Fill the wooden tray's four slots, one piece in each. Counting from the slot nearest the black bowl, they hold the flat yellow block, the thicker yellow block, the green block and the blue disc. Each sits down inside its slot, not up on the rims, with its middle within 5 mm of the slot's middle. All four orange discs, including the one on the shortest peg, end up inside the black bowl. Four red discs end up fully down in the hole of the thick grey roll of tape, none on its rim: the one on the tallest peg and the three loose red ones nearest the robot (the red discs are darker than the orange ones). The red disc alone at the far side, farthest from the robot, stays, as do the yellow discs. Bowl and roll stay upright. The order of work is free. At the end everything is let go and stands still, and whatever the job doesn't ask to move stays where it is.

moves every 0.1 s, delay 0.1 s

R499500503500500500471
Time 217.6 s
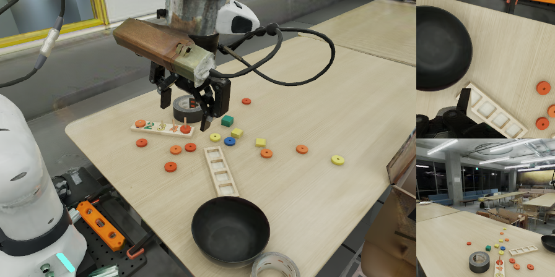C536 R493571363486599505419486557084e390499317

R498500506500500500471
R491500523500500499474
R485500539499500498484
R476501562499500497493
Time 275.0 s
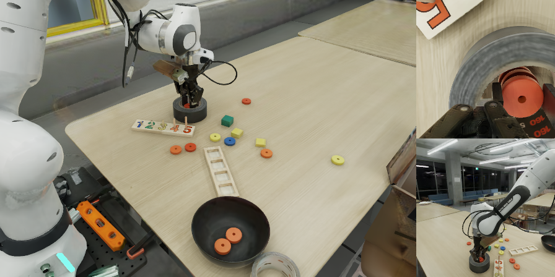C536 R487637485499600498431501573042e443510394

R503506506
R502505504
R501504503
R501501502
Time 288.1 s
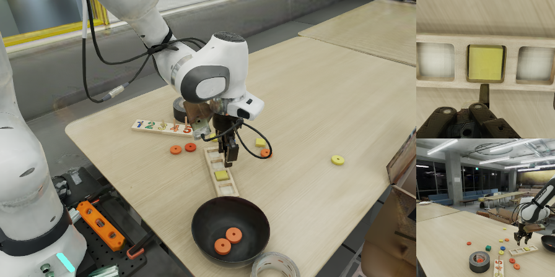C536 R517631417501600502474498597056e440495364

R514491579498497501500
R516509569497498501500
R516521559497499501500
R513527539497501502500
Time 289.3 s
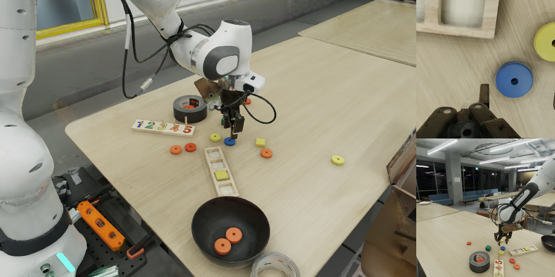C536 R523637443500600501471500596056e450503379

R499498498
R499498497
R499498497
R499498498
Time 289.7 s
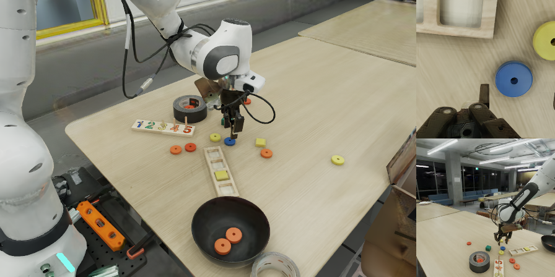C536 R522637443500600500471500596056e449503379

R499498498
R500498498
hold
hold
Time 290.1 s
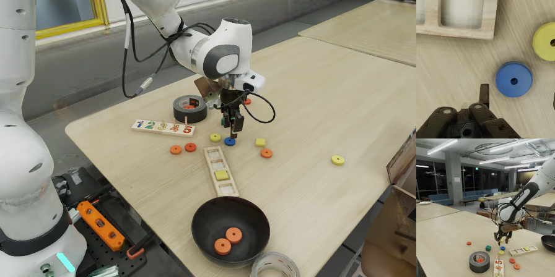C536 R522636443500600500471500596056e449503378

hold
hold
hold
hold
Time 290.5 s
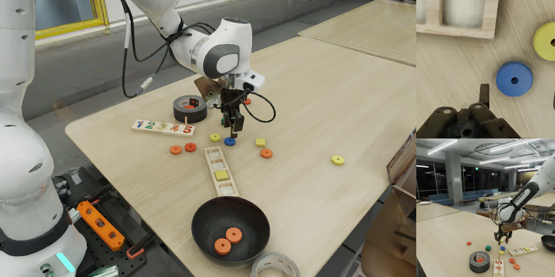C536 R522636443500600500471500596056e449503379

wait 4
R500505501
R502509503
R503516503
R504523504
R503525504
R504525505
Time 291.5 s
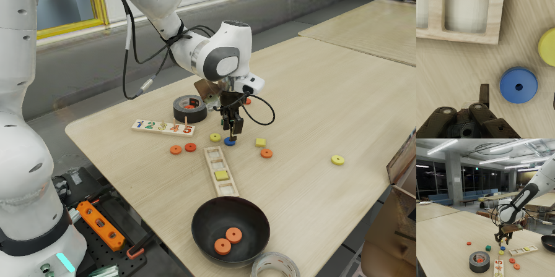C536 R522640442499600498471501596056e450504379

R505520505
R505515506
R505510506
R505507507
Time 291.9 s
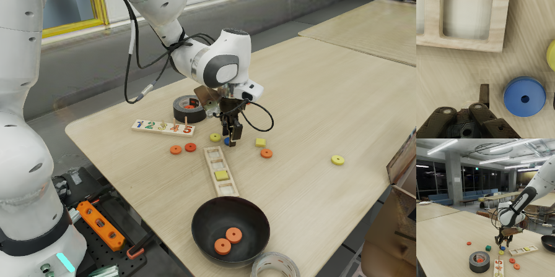C536 R521643441499600498471502596056e452506381

R505506507
R505506507
R505506507
R504506505
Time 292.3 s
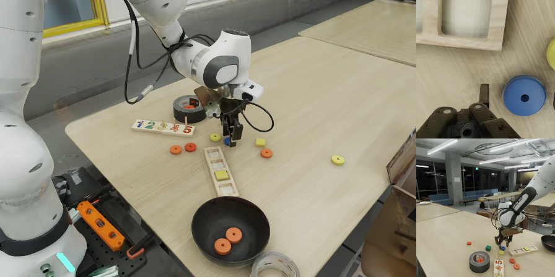C536 R522644442500600499471501596056e452506381

R502505504501500500460
R501503503501500500460
R500500503501500500460
R500499503501500500460
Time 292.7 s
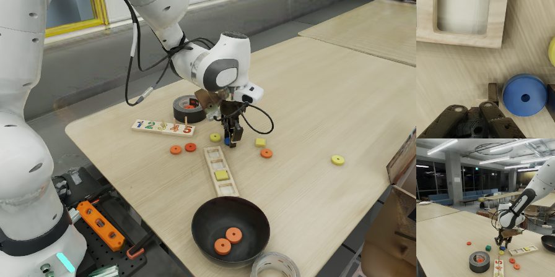C536 R523645442501600499471501596036e453507382

R500498502501500501464
R500499501500500501464
R500499501500500501464
hold
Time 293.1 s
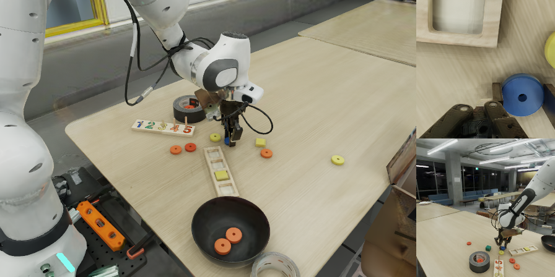C536 R523645443501600500472500596036e453507382

hold
hold
hold
R498492496499498501490
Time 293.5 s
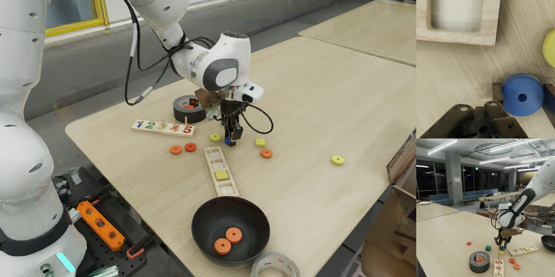C536 R523645443500600500471500596036e452506382

R496484494499496502490
R489471485498486504490
R481460475497477506490
R472463463495465509490
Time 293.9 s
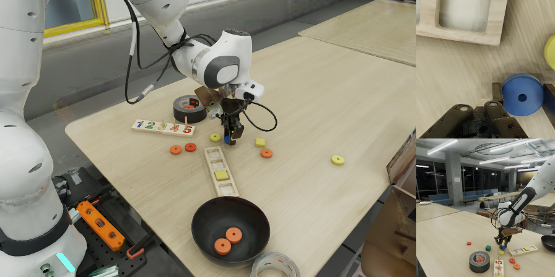C536 R521641442497600498461500592036e451505380

R464470453493457510490
R463486450492456509490
R464499452491459507490
R473508463493470504490
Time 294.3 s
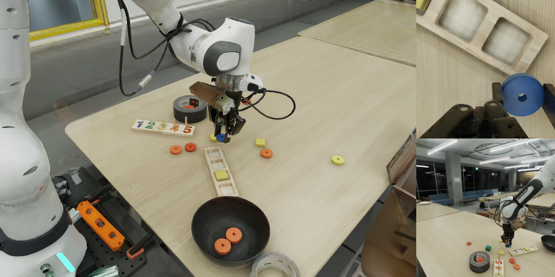C536 R513635431489599489426499568036e448501374

R481511473495480502490
R489507481497489500490
R495502486498494499490
R498499490498497498490
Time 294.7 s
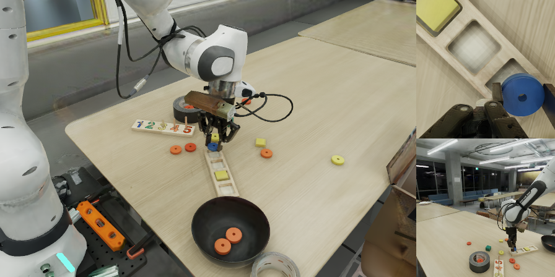C536 R508639426487598484417498556036e447500374

R499498491499498498490
R499498492499498498490
R499498492
R499497493
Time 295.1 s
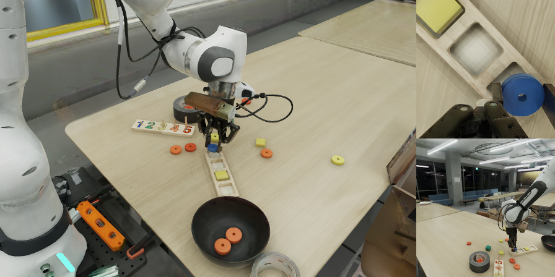C536 R509639425488598483416499554036e447500373

R499497495
R499497498
hold
hold
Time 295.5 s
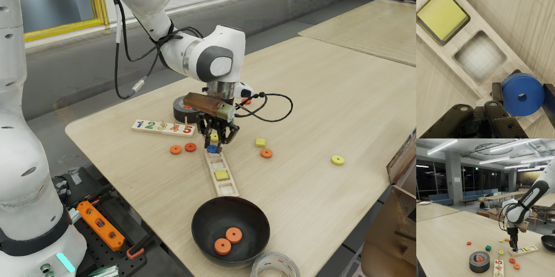C536 R508638424489598483415499553036e446499372

R501501501
R501502501
R501502501
R501502501
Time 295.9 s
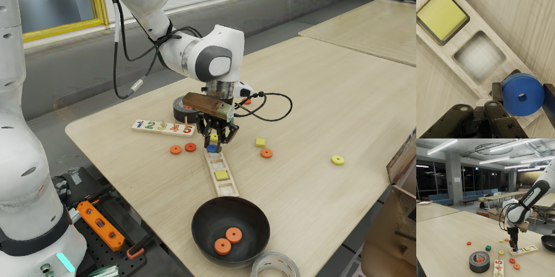C536 R508638424489598483415500553036e446499372

R501501501
hold
hold
hold
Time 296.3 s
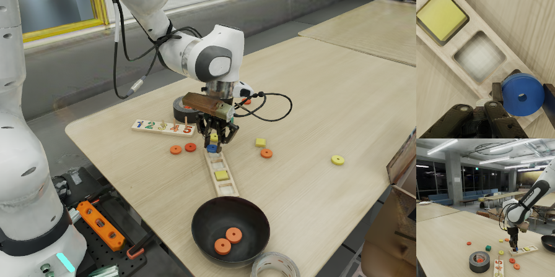C536 R508638424489598483416500554036e446499372

R502505501
R502509502
R503513502
R502516501
R502513501
R502508501
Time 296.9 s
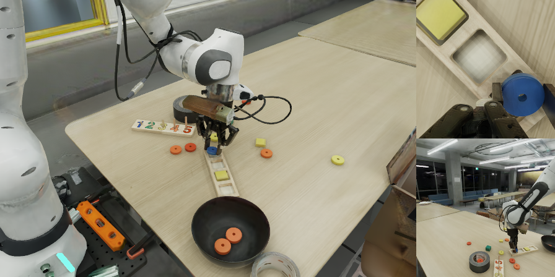C536 R508641424489598484416500554036e447500373

R503504501
R503501502
R503501502
R503501502
R505501504
R505501505
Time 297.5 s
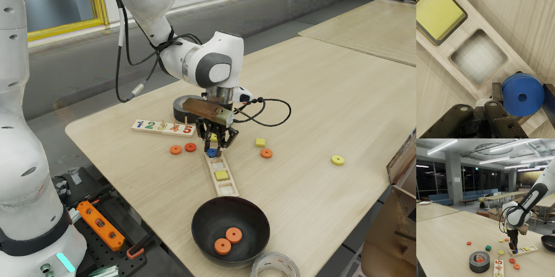C536 R508642424489598484416500554036e448500374

R506501507
R505501507
R504501506
R503501505
